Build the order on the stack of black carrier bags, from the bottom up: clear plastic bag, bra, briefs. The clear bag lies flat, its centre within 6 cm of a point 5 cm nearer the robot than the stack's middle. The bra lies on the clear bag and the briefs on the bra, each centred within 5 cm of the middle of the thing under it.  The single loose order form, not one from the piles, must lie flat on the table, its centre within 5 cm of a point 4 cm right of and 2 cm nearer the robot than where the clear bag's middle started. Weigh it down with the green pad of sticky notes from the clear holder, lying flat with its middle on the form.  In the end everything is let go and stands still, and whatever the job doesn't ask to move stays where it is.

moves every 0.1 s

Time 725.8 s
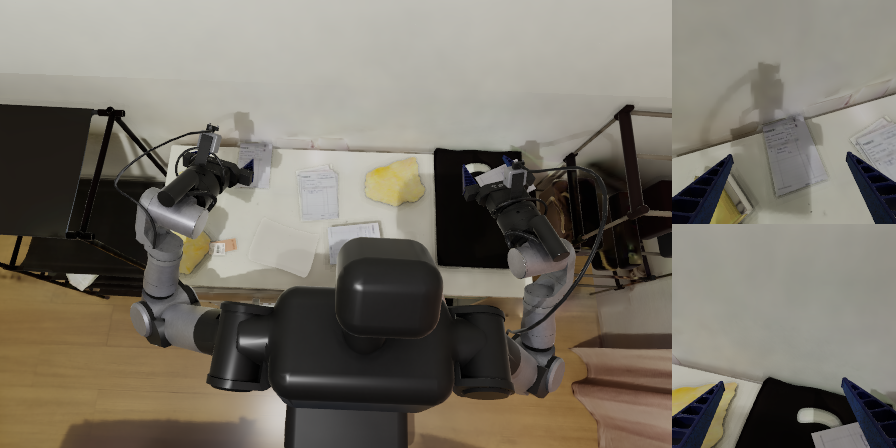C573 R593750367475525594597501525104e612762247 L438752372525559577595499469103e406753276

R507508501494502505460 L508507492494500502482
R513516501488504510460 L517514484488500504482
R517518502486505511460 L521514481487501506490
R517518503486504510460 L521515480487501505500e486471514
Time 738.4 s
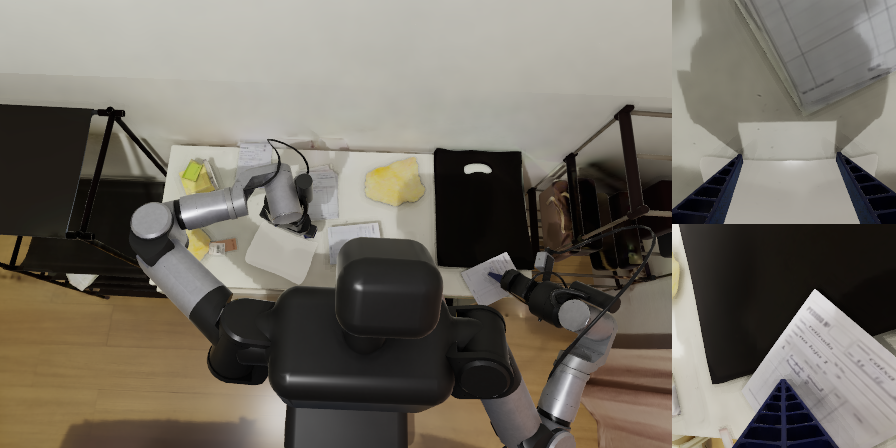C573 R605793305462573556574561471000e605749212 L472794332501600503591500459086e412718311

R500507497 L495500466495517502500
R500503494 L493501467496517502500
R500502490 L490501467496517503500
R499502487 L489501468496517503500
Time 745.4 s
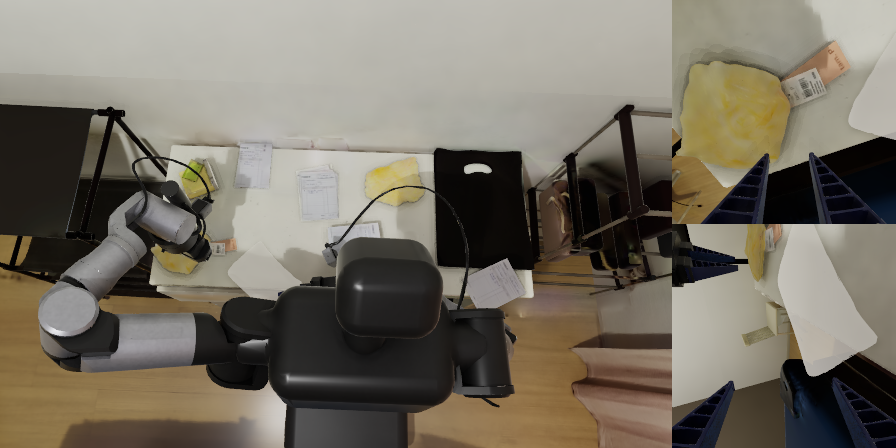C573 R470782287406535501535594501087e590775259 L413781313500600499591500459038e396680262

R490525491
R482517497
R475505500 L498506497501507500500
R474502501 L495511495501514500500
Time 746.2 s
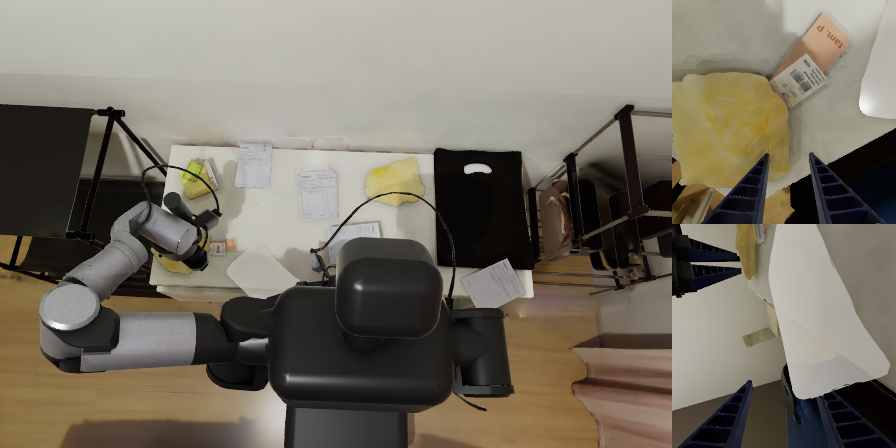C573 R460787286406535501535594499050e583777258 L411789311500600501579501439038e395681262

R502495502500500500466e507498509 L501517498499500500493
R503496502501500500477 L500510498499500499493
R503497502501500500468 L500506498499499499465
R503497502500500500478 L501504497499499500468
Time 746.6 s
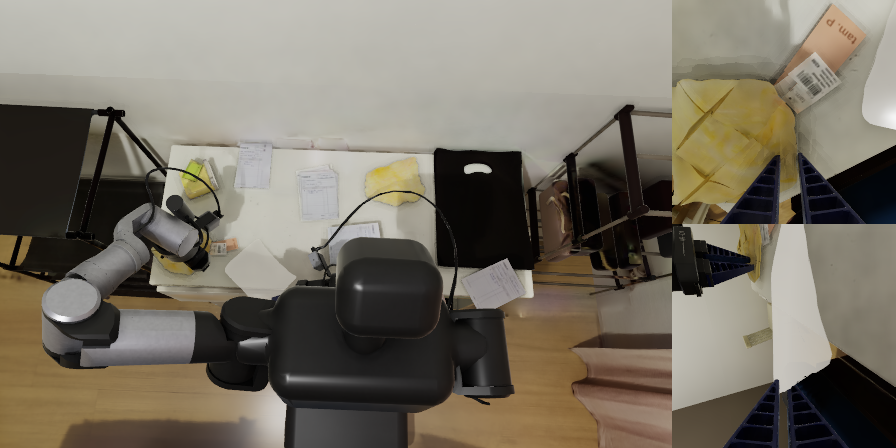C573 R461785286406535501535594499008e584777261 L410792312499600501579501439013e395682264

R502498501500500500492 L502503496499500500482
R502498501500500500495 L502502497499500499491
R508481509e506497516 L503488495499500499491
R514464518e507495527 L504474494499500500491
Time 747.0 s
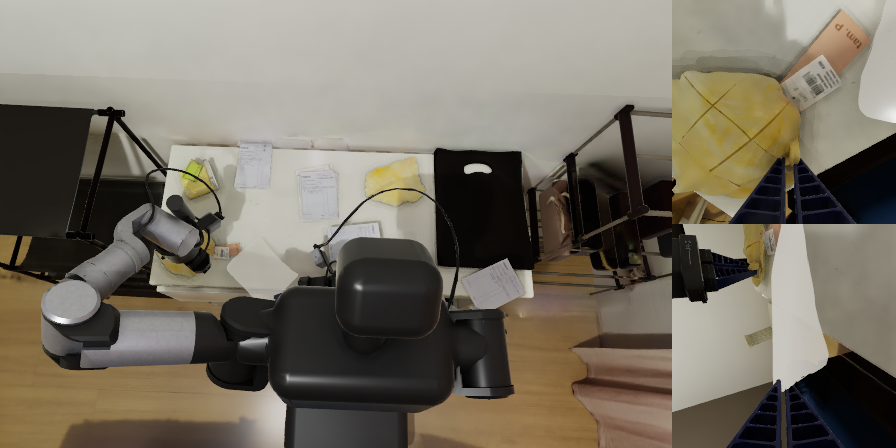C573 R462782287406535501535594497006e585776263 L412791310501600499579499439009e395682263

R516455523 L503466498
R517456523 L504466499
R510474514 L501479500
R503491506 L499493502
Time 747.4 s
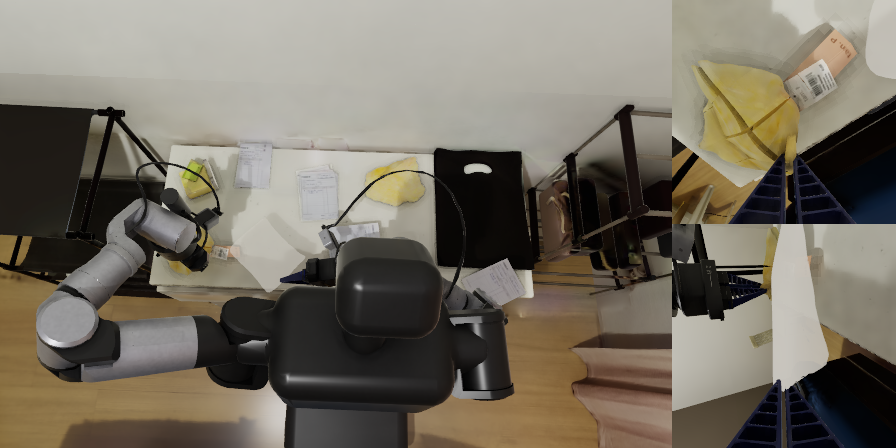C573 R468767295406534501534594499006e585774274 L413779309500600499579500438009e397677258

hold
hold
hold
hold
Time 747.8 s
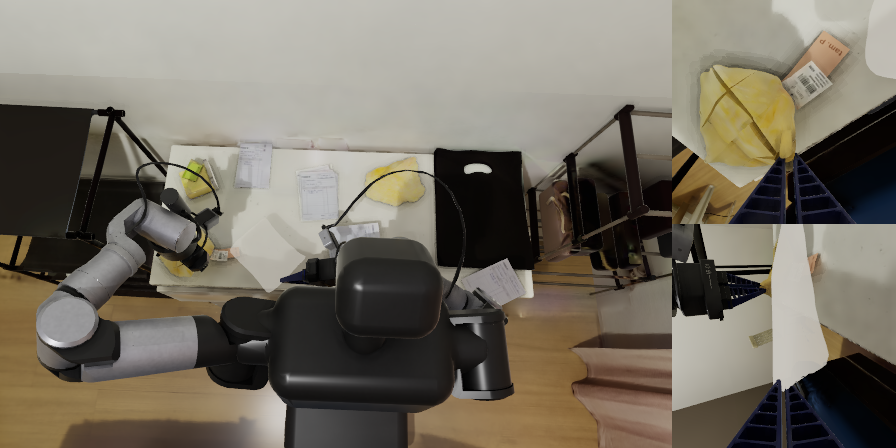C573 R468766295406535501535594499005e587774274 L413779309500600499579500438009e397677258

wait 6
R515501502499499502496
R529501504498497503496
R534502508498499503496 L509501501501492502491
R533502509499500503496 L518501502502485505491
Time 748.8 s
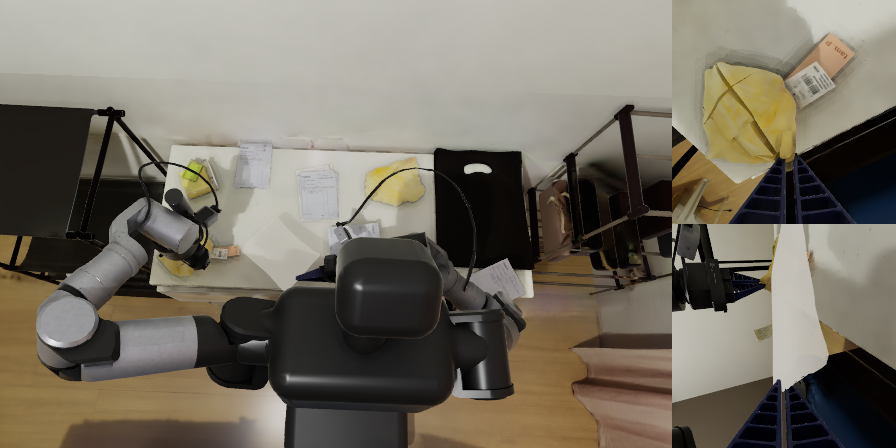C573 R479766297405530497530595498005e597770271 L414779310497600501585503447009e397678259

R534502507499501503496 L525502502501486506491
R534502508499502503496 L525503501501486506491
R534502507 L524503502501486505491
R534502508499503501496 L523502502500486505491
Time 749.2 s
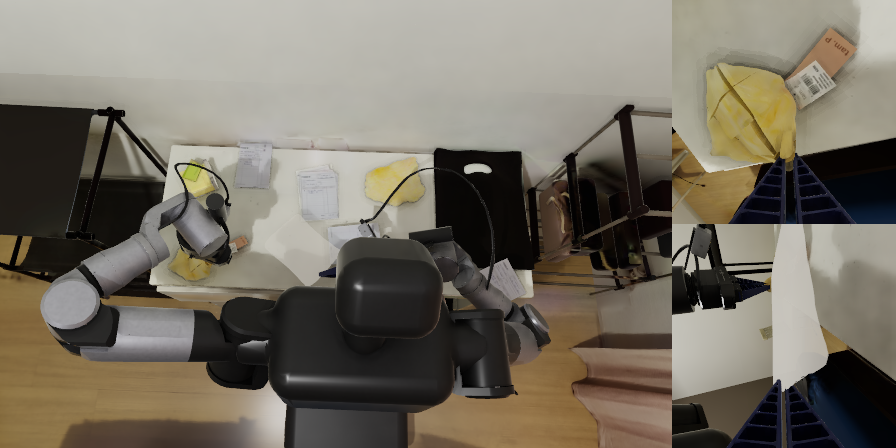C573 R493767299404527498527596497005e608765263 L423780310487599500594512469009e394684269

R534502508500504501496 L522501503501486505491
R534503507500504500496 L522502503502486506491
R534503507500505499496 L524502504501487505491
R535502508500506499496e512488473 L527502505501488504491
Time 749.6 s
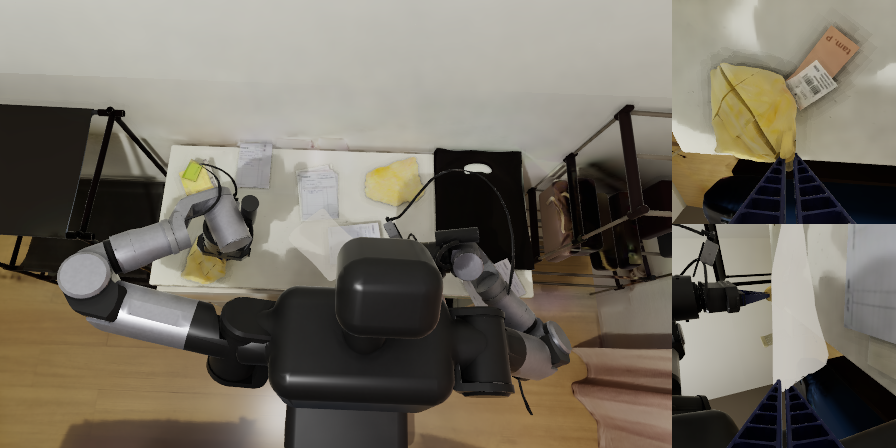C573 R507767302404527504527596496005e616759254 L432781312479598498597521491009e395696284

R534502506500506499496 L529502507501489504491
R534502507500506498496 L532503507501490504491
R535502507500506497496 L533503508501490504491
R535502507501507497496 L533503508501490504491
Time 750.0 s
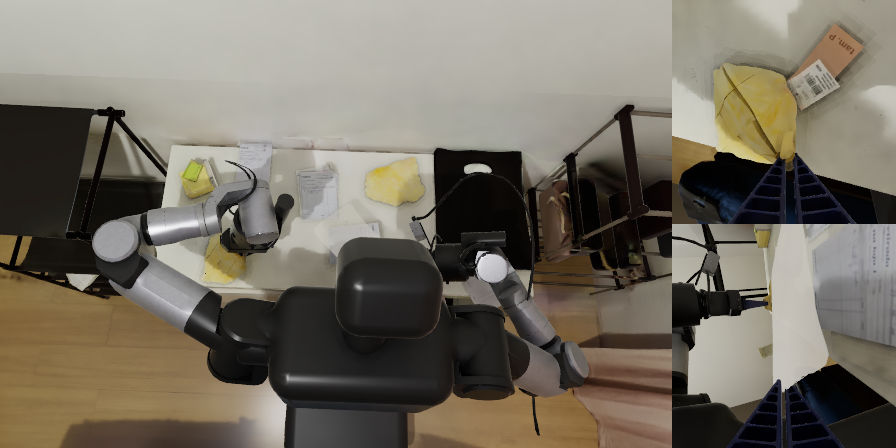C573 R521767305405529512529596494005e620753244 L444782315473596495596528509009e403707301

R535503507501508496496 L532503509500489504491
R535503506500508496496 L531504508500488504491e535503534
R534502506500507497496 L531507508501490504491e535497530
R535502507500506497496 L529509509501492504491
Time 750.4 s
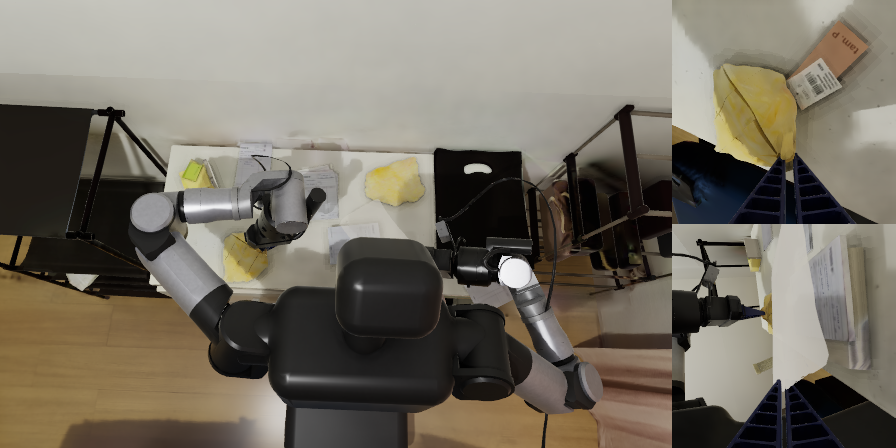C573 R535768308408534522533594492005e622747235 L457784319468594492591533525009e416710314

R535502507500505498496 L528515508500496502491
R535502507500504500496 L526518507
R535503507500504500496 L515512502499500500515e516493509
R535504507500505500496 L505504500499500500515e507482504
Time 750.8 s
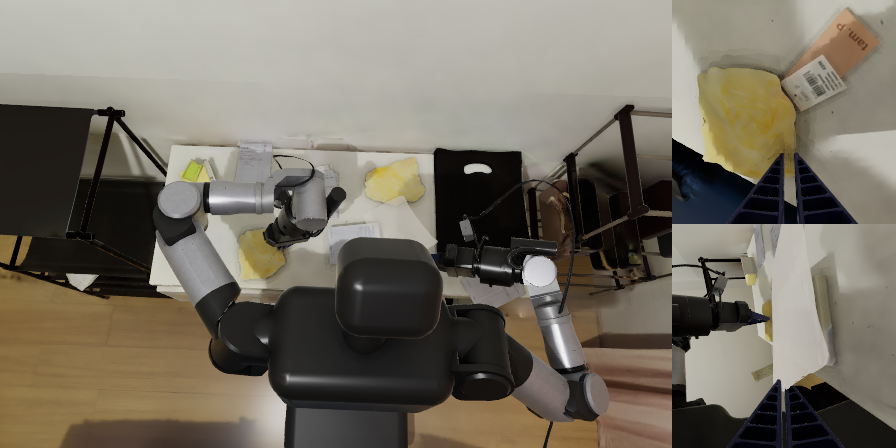C573 R549769310410535527534594491005e623745232 L465789321467594490590534527016e425711320

R535504507500504500496 L504489503500500500512
R535504507499504501496 L512480503
R530504506499504500496 L511471504500501500515
R525504505500503500496 L508466502500501500515e508469500
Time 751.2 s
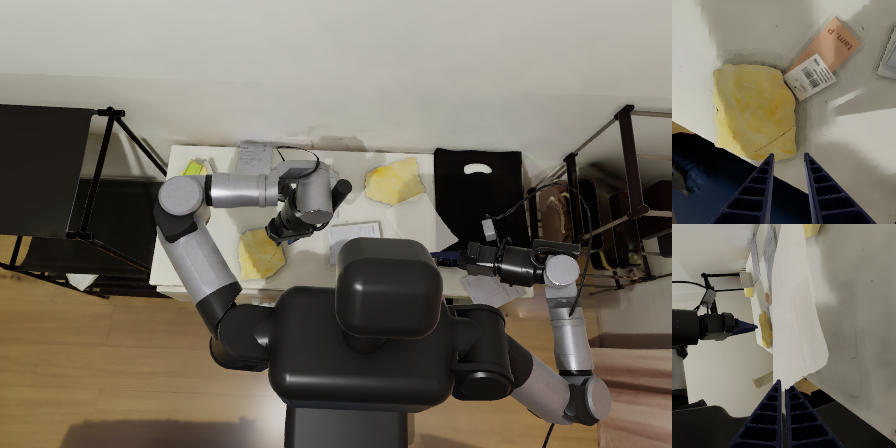C573 R562770312411535531533594489005e623744231 L468780321467594490590535526033e428705321

R523504504500502500496 L507464502501500500508e506464497
R515503504 L503478503
R519503505500502499496 L489493510503496499540
R528505505500503499496 L477500517504491499540e479486486
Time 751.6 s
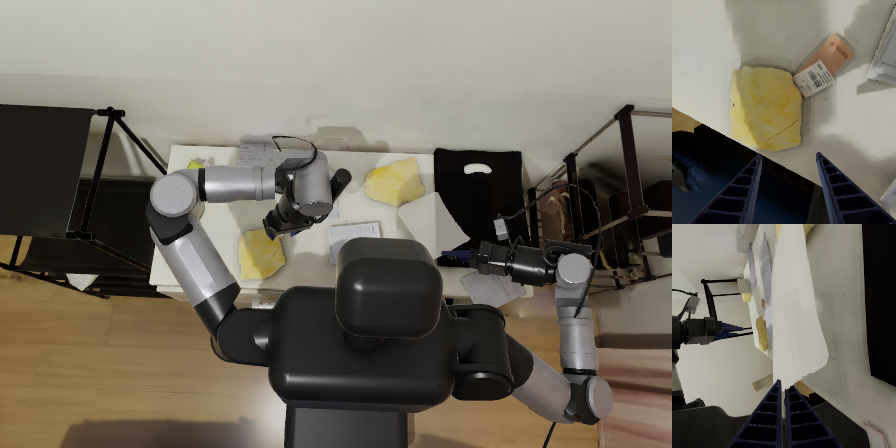C573 R568772314412535532533594488005e623743231 L467772324468594492590534529051e428697320

R535508507499504499496 L472501520505489499529e477485484
R534508507499504499496 L472501521505489499510
R534508507500503499496 L472501521505489499500
R534509506500503499496 L473502520505489499500
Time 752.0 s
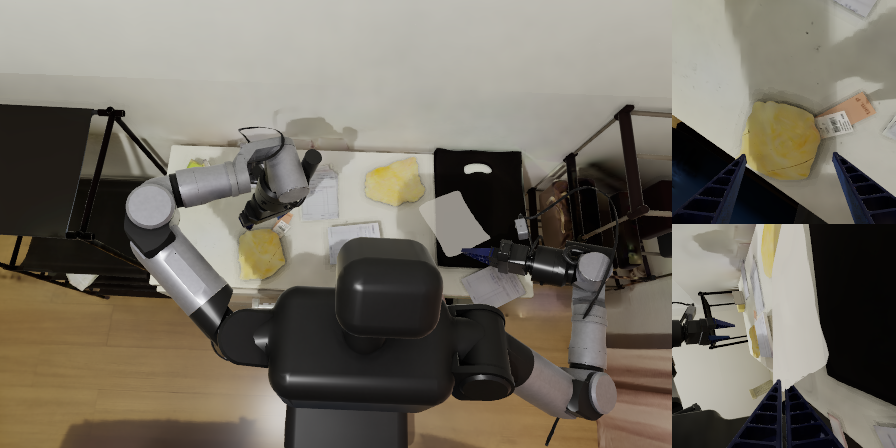C573 R584775317415538536535593486005e625742235 L454772334470595494583529548079e418692313

R533510507499504499496 L473502520505490499500
R533511506499504499496 L472502521505490499500e486494486
R533511506499503498496 L472502521505489498500e488494487
R533511506499503498496 L472501521505489499500
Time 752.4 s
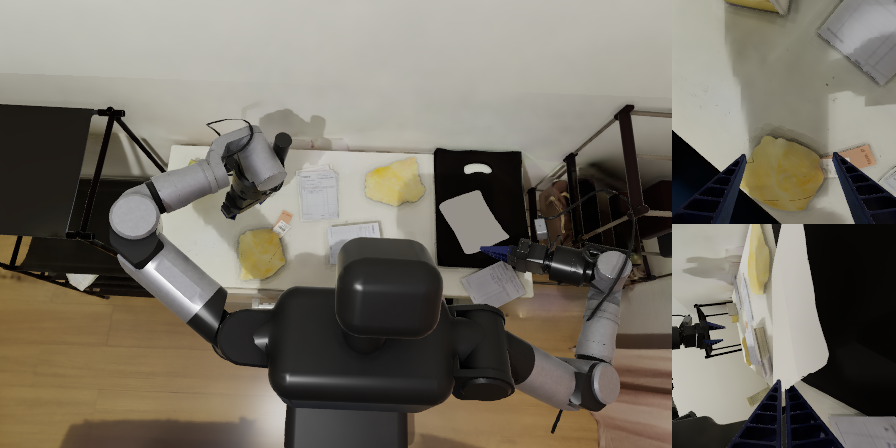C573 R597780319417540539536592483005e627741240 L443773343473596498575523562079e412691307

R528514506499503499496 L473501521505489499500
R523518504499503500496 L473502521505489499500
R513520502 L472502521505489499500
R507522501 L472502520505489499500
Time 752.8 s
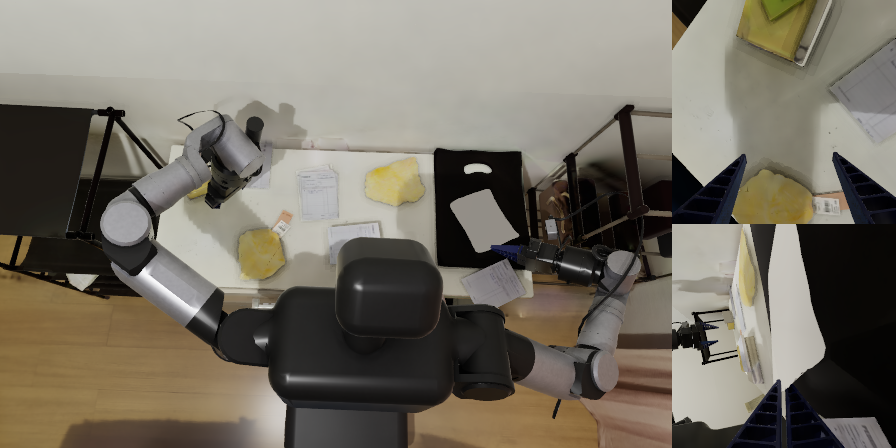C573 R605785321418540541536592483006e628742245 L431773352474597501564517575079e408691304

R502516499499501499520e502498503 L471502520505489499500
R501508498499501499520e503494499 L472502521505489498500
R511502492499500500514 L472502521505489498500
R522501488 L471502521505489499500
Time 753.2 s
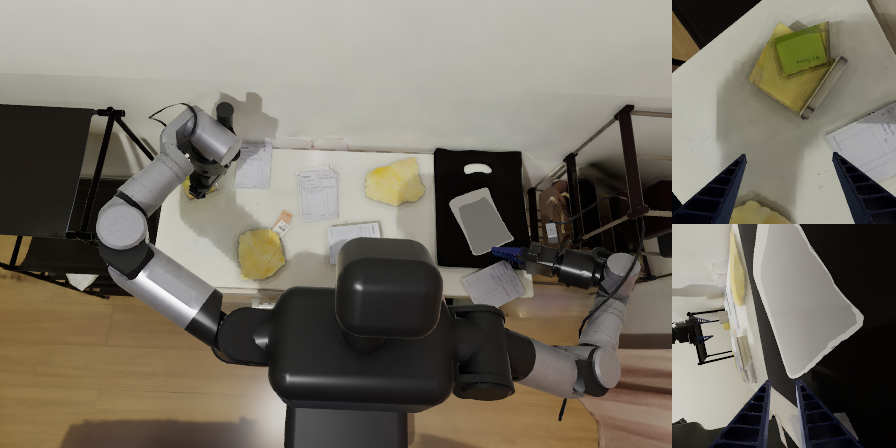C573 R608788319419541541537591482024e629740246 L420773360476597505552509585079e406692302

R522487490500501500514 L472502520505489499500
R516476493500501500514 L475502518505490499500
R510480495500500500508e508480497 L483502512503493500500
R505483497e507480497 L488502509502495500500
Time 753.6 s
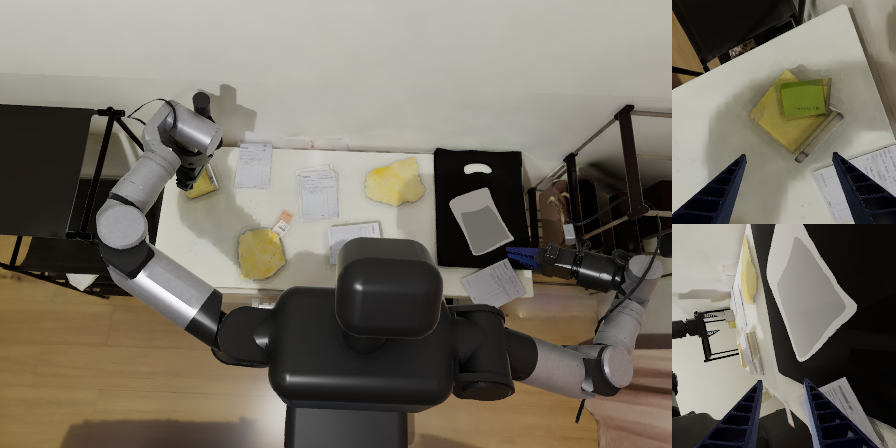C573 R614780317419541542536591482038e632734246 L410773367475597507541503591079e406693302

R502485497 L492502508502497499500
R501485498 L492502506501497499500
R501487499 L494502505
R501489499 L496502504501498500500
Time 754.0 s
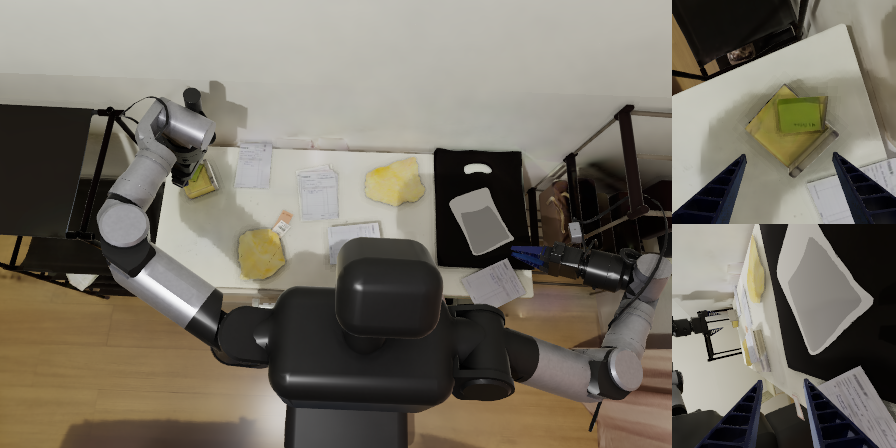C573 R614775316419541542537591481038e633730244 L407774369476597508537501593079e406694303

R500491500e504487498 L498502503
R500493500e504486499 L497502502
R501497498 L497502502500499500500
R501497498 L499502502
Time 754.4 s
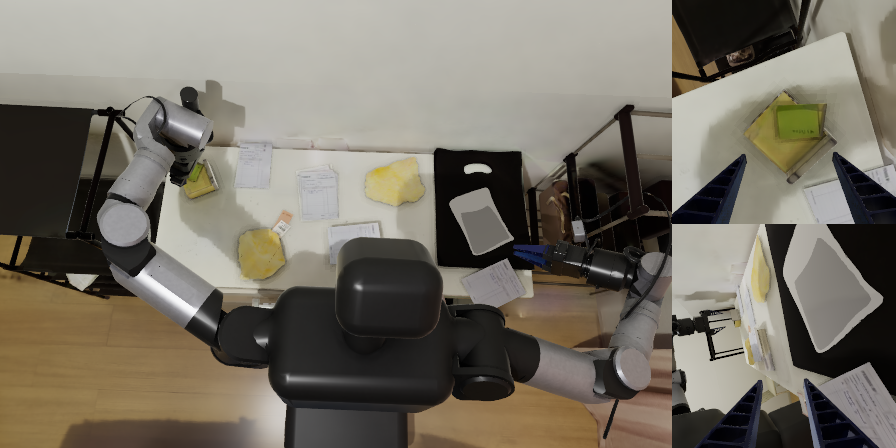C573 R614772316419541541537591481038e634726243 L405774370475596509535500594079e407694303

R500495499 L500502502500499499500
R500494500 L499502502
R500496500 L500502502
Re502492500 L502502501
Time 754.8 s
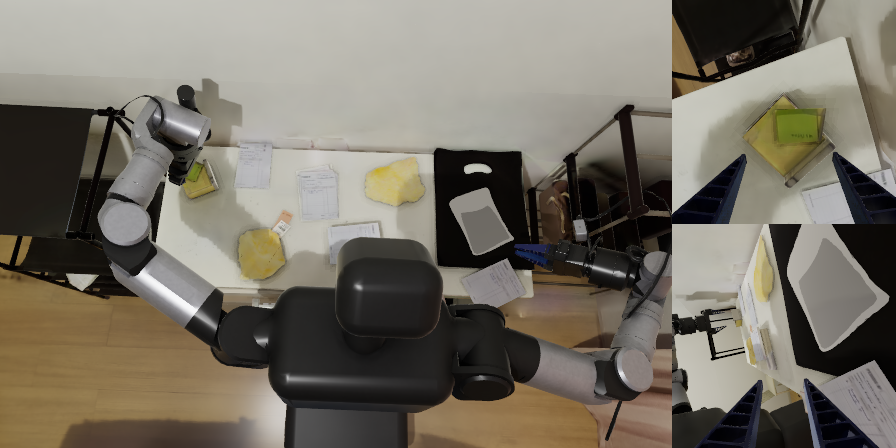C573 R614770316419541542537591482038e634725243 L404774371476597509534500594079e407695303

Re502493500 L502502500
R501502498 L502501500
L502501500
L502501500
L502501500
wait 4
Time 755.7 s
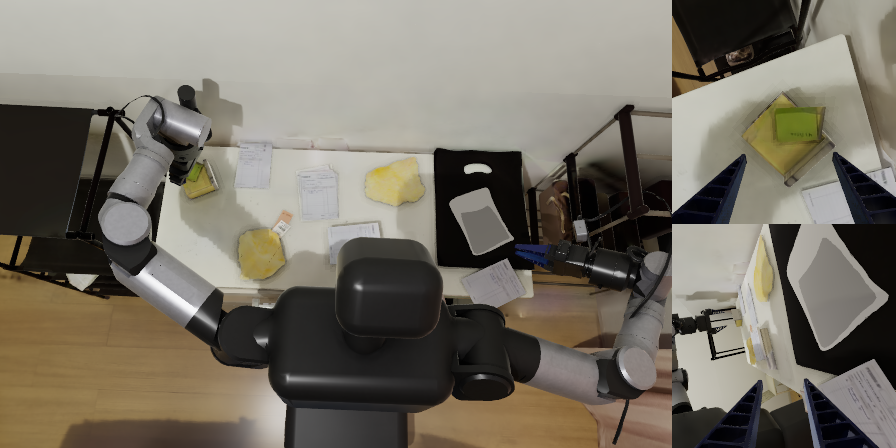C573 R614770316419541541537591481038e634723243 L405774371476597509534500594079e407695303

R485501501500498498500
R471502502500496496500
R464501500499494495500
R464501500499494495500
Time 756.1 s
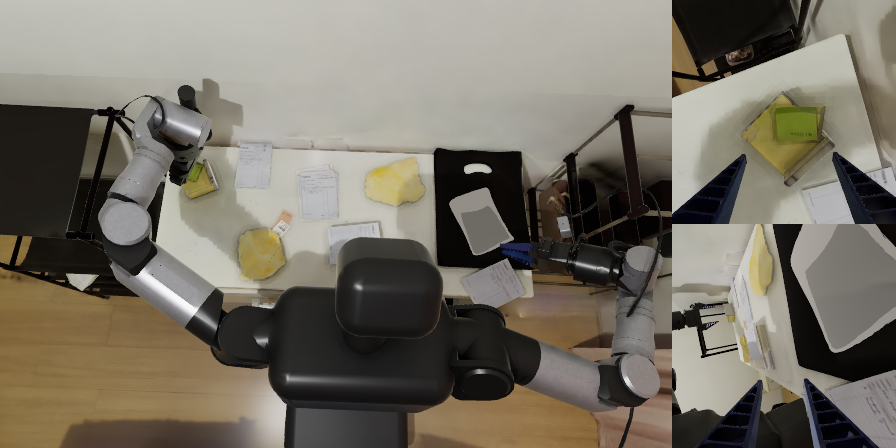C573 R605771317419545538541589482038e634721239 L405774371476597509534500594079e407695303

R464501500500494495500
R464500500500494494500
R464500500499495494500
R464500500499494495500
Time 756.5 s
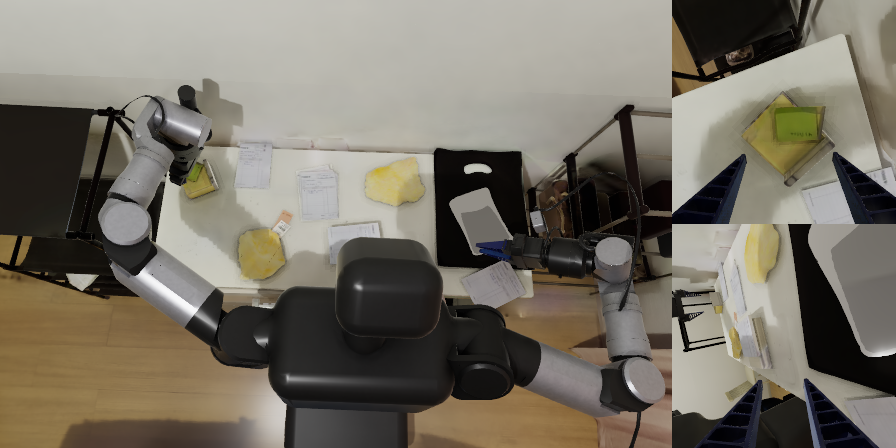C573 R589771317421552532550585485038e634718237 L405774371476597509534500594079e407695303

R464501499500494495500
R464501500500494495500
R464500500499494495500
R464500500499494495500
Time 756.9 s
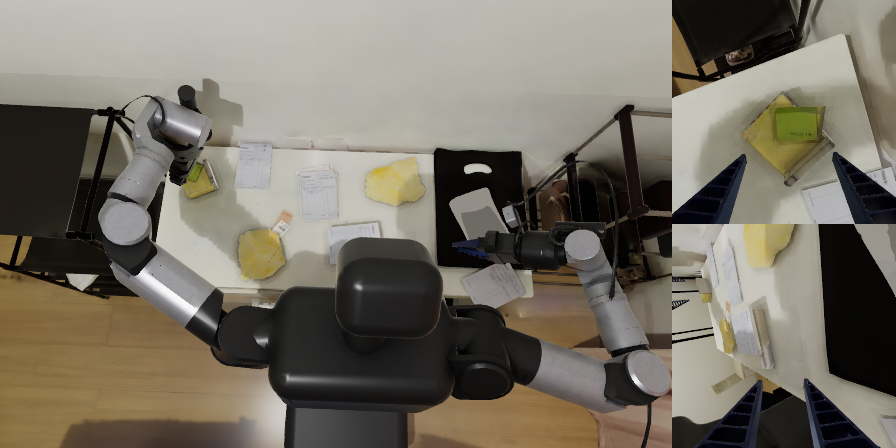C573 R575772317423558526557581488038e635714241 L405774371476597509534500594079e407695303

R464500499500494495500e503493514
R464500499500494494500e504492517
R463499500500494495500
R463499500500494495500
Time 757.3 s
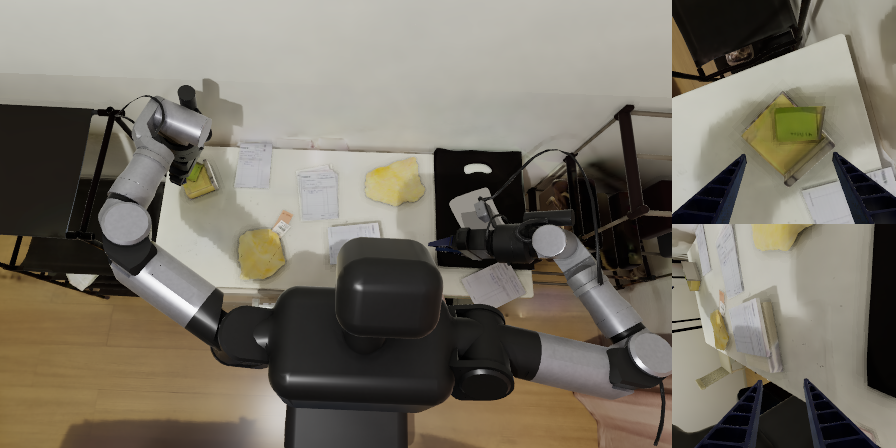C573 R561772318426564521564577492038e636709249 L405774371476597509534500594079e407695303

R465500499499494494500
R465500499499494494500
R465500499499495495500
R466501499500495495500
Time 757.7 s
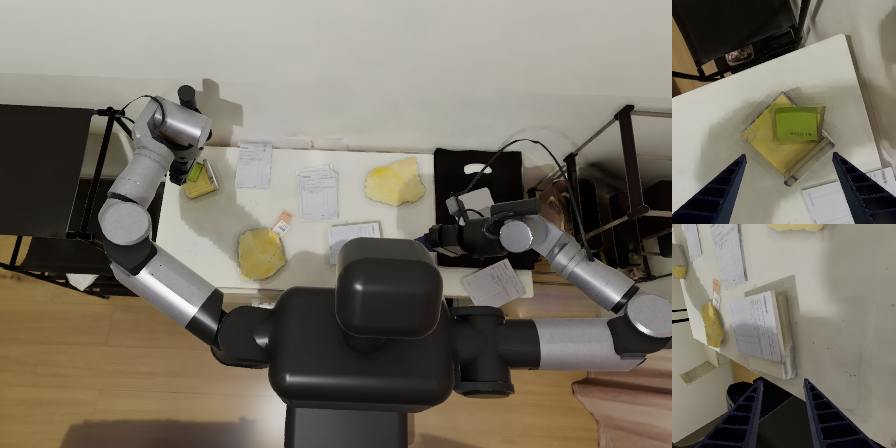C573 R549772318429569515569572494038e636700262 L405774371476597509534500594079e407695303

R463499500500493495500e498542534
R461497500499491496500
R463497502499493496500
R464498502500494495500
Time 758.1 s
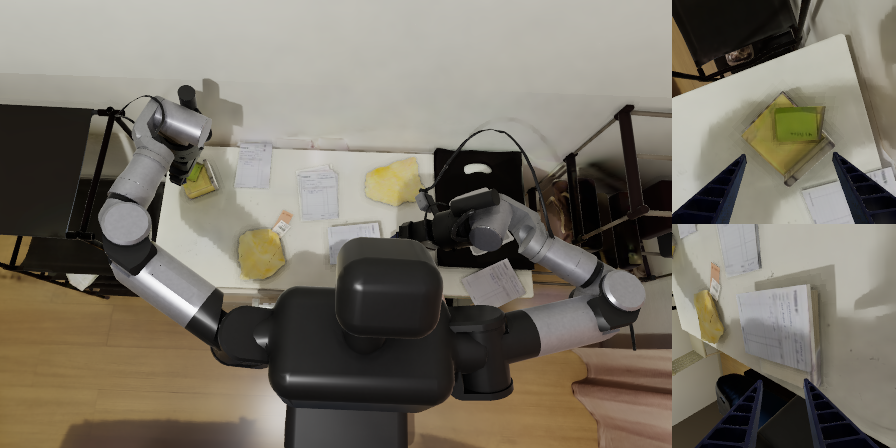C573 R532773318434575507575566500038e632717280 L405774371476597509534500594079e407695303

R465499501501494495500
R465499501502495495500
R466500502501496495500
R466500501501495495500
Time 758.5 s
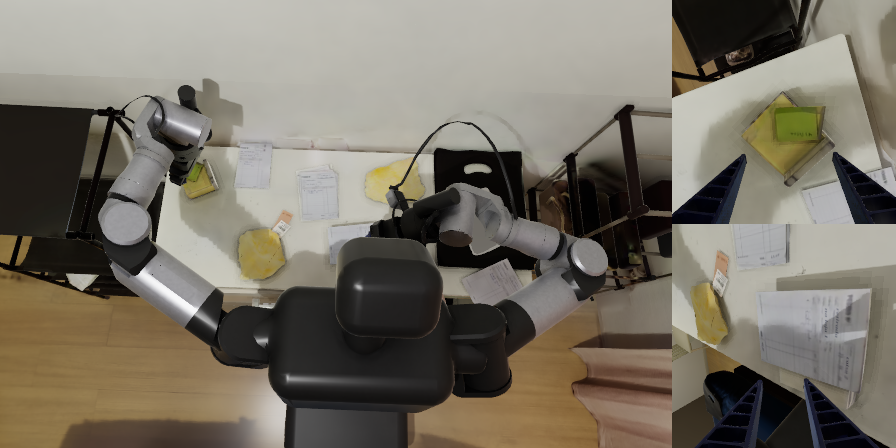C573 R518773318439579504579561505038e620724297 L405774371476597509534500594079e407695303

R466501502500495494500
R466501502500495494500
R466502503500495495500
R467503503500495495500e457506528
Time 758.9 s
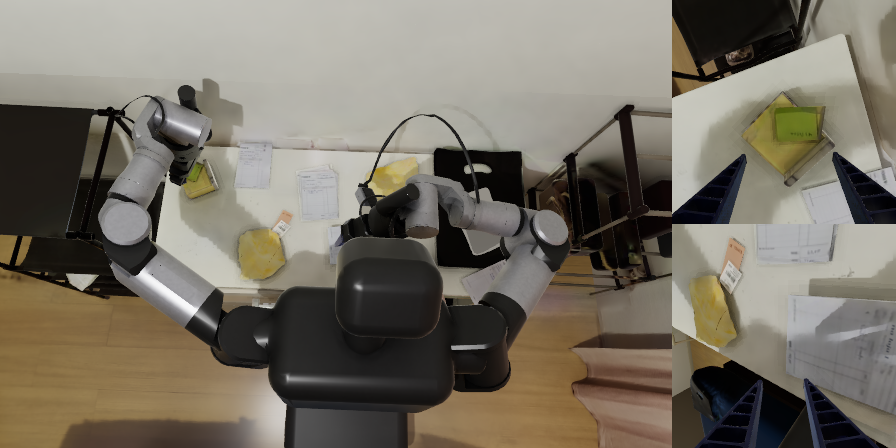C573 R503774319445584499583554511038e604726312 L405774371476597509534500594079e407695303

R467505503500496495500e455505525
R466505502500496495500
R467505503500496494500
R467505503500496494500
